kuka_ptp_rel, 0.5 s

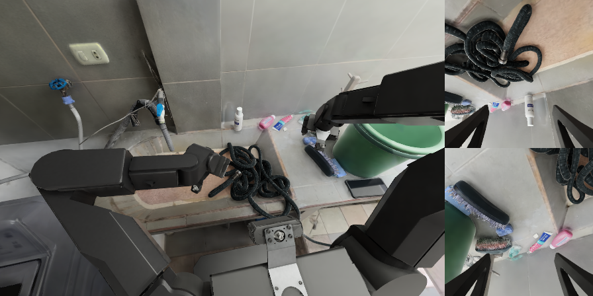R joints 31 162 -1 -105 -5 25 -23, 543 -330 239, 23 -13 -96, 49 87 0, 75. L joints 105 -36 -98 129 -69 -56 52, 491 79 218, 34 -25 -91, 57 82 0, 74. Torso joints 12. Base. Camera 158 108 781, 58 -10 -81, -17 -98 0

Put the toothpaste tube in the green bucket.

R: GRIP(75.3)
L: GRIP(74.2)
SET_base({forward 24.6, left -2.4, turn_left 0.01})
